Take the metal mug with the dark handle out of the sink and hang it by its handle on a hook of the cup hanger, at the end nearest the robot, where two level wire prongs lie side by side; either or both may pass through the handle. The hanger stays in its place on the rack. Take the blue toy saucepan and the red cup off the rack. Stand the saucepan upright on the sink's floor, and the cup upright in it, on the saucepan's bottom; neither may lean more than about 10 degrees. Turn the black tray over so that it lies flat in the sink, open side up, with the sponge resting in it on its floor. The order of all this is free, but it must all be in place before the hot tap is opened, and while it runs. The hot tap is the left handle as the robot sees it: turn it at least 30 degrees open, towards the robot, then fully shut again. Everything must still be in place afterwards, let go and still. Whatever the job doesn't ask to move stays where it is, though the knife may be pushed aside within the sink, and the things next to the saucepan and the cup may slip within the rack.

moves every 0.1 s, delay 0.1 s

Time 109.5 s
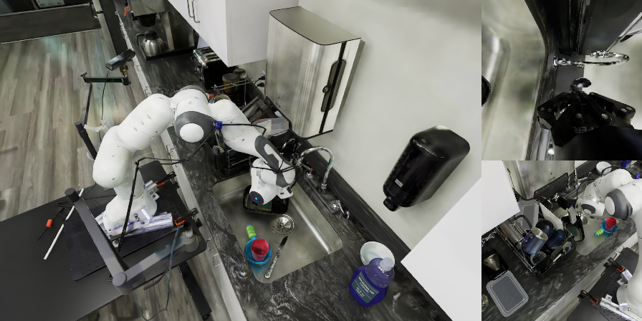C545 R569738482562521576509402519001e460628429

R505501505498504502500
R504501504499504502500
R503501503499504502500
R503502502499504502500
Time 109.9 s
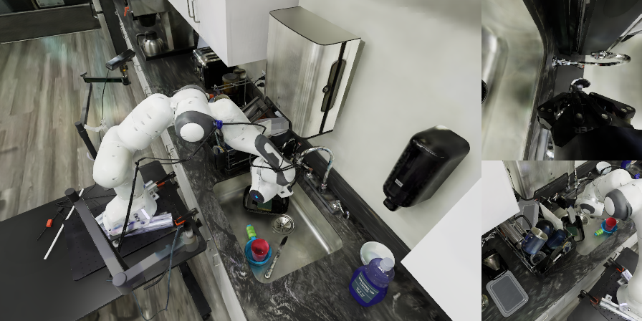C545 R570737483562521576509402520001e460628429

R503502501499504502500
R503502501499504502500
R502502501499504502500
R501502500499503501500
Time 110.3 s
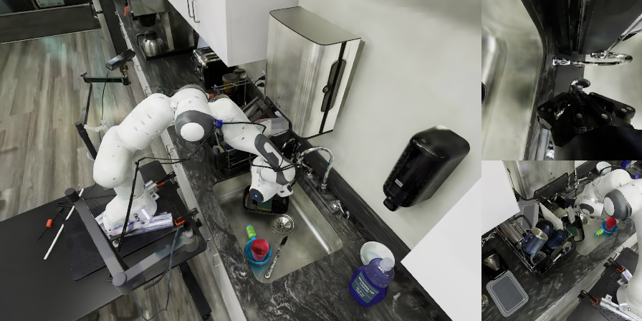C545 R570738484563522574510402520001e460628430

hold
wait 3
R494499492
R487497484
R479494476499501500524
